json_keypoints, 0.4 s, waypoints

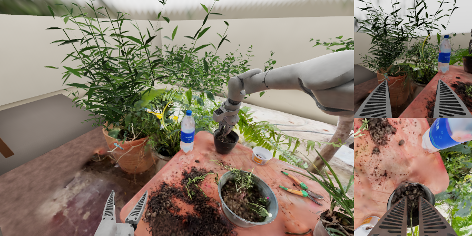R 715 -246 158, 24 -2 -97, 89 41 21, 27. L 357 209 137, 99 0 -14, 0 -100 0, 119. Base. Camera 49 24 685, 84 0 -54, 0 -100 0
{"right": {"points": [686.2, -243.9, 274.2, 694.2, -255.5, 152.7, 735.8, -236.2, 162.7]}, "left": {"points": [238.4, 208.8, 153.8, 357.1, 139.0, 136.8, 357.3, 278.1, 136.8]}, "base": [0.0, 0.0, 0.000]}

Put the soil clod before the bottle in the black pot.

{"right": {"points": [687.2, -244.4, 297.7, 695.7, -256.0, 176.3, 737.1, -236.9, 186.3]}, "left": {"points": [238.3, 208.8, 154.0, 357.0, 139.1, 137.0, 357.2, 278.1, 137.0]}}
